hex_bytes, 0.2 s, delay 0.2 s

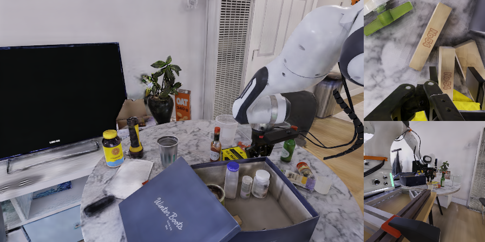R 323 538 693, 4 99 -10, -92 0 -40, 37. Camera 577, 0 43 90, 100 0 0

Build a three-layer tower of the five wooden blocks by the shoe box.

8017FB80380080080092E
